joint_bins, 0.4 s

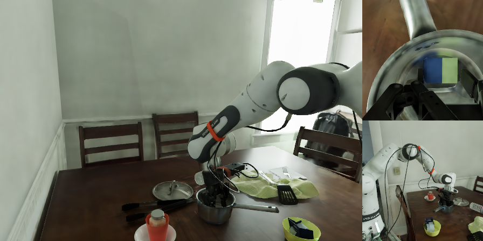R joints -12 46 -6 -91 2 119 -6, 569 -201 35, -33 3 -95, 20 98 -4, 55. Camera 185 565 578, 60 -77 -22, -79 -62 3

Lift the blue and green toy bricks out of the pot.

128 128 128 128 128 128 128 162
